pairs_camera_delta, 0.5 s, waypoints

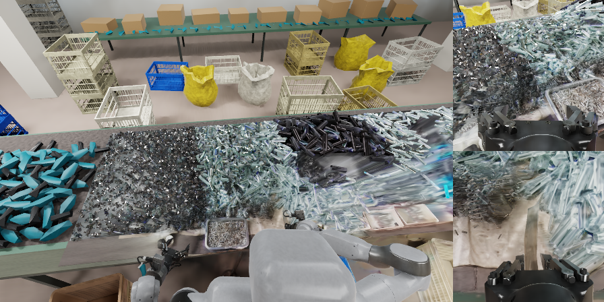R 364 451 1241, -4 30 95, 99 -8 7, 26. L -226 449 1043, 24 -21 95, 95 23 -20, 88. Camera 1264, -1 -67 -74

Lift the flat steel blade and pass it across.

R: position x=-51 y=-11 z=-35 rotation rx=+0.1 ry=-10.8 rz=-12.0 grip=-26 | L: position x=+0 y=+0 z=+0 rotation rx=-0.1 ry=+0.0 rz=+0.1
